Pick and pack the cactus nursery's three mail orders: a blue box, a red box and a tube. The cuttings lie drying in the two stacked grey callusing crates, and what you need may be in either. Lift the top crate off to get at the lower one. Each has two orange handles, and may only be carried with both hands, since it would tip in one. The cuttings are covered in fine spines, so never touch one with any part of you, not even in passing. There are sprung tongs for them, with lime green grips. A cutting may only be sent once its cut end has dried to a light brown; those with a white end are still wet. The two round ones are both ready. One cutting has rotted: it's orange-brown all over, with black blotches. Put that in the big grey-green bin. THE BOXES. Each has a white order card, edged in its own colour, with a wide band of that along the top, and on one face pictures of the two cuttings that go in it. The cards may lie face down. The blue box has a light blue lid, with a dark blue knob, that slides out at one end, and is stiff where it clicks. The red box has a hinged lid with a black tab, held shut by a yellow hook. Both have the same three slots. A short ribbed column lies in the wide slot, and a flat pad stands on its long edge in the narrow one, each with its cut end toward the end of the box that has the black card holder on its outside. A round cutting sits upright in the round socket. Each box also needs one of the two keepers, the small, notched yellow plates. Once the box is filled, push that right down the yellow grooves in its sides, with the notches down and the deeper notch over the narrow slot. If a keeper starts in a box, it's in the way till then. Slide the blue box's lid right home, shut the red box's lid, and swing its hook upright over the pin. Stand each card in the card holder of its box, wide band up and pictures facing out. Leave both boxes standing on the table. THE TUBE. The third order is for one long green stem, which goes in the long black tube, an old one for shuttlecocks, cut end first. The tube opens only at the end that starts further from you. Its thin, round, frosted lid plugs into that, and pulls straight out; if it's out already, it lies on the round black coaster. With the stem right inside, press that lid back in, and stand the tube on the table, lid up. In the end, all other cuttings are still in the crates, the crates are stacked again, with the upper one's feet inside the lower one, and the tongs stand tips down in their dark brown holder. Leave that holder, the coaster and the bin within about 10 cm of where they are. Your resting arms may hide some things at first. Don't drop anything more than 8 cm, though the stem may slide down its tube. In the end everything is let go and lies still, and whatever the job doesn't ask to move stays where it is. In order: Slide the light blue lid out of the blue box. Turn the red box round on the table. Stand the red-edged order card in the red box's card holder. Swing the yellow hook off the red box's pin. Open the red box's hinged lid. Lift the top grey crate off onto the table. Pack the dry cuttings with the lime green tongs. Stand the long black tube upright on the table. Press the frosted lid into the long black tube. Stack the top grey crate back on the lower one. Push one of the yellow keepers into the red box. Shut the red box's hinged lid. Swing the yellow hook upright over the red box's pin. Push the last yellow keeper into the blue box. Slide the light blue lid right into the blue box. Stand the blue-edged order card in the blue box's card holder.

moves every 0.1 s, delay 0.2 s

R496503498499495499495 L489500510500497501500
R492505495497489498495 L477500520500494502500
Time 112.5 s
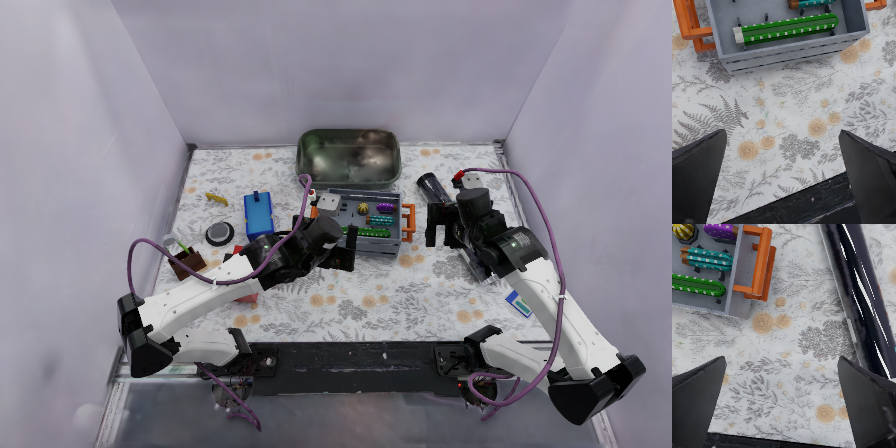C557 R562687365490566574599506508093 L494688354533563571594485470094

R489507494496485496500 L468500527500492503500
R487509492496482496495 L462500532501491504500
R486510492496481495495 L463499530501493504500
R486510492496480496500 L464498529501494504500
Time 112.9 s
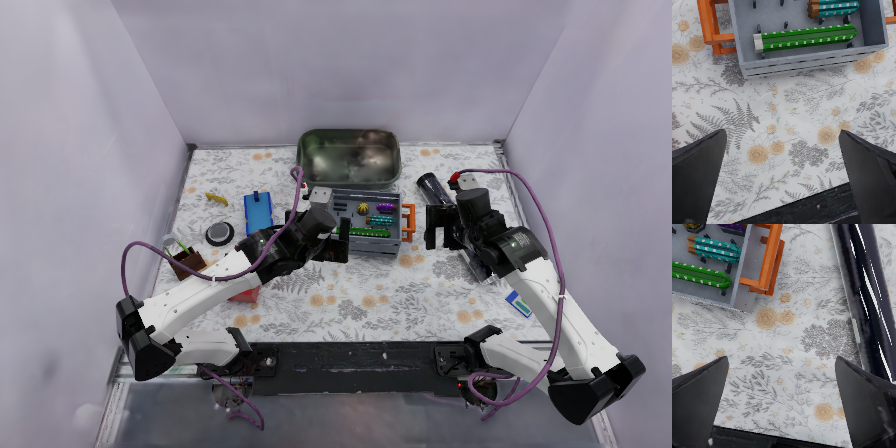C557 R560688364484568571598505517088 L487688361525564573597486478094

R485510492496479496495 L465498529502495504500
R484510491497478496495 L466500530502495503500
R484511491497479496500 L468501530502495503500
R484510491497479496494 L469505532503495503500
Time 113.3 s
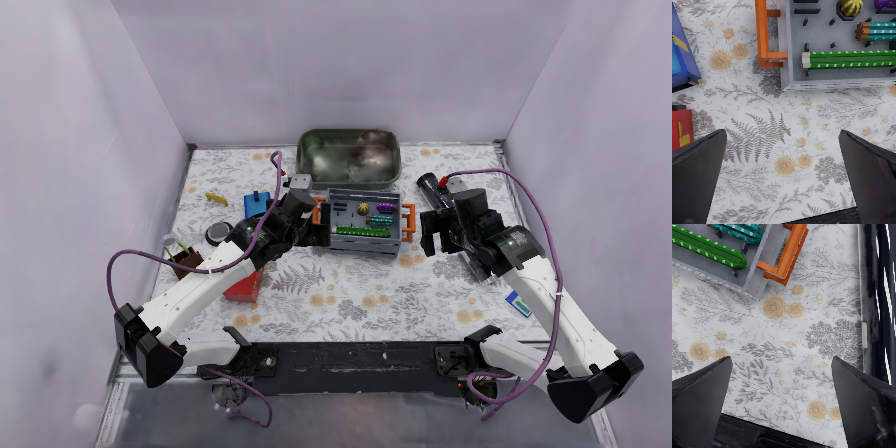C557 R556691362474571565594504534080 L475689370516566574599490488094

R483510491498478497495 L471509533503495503500
R484510491498478497500 L472512533503495503500
R484510490498478498495 L473515533503495503500
R483509490499477499495 L474516534504495502500
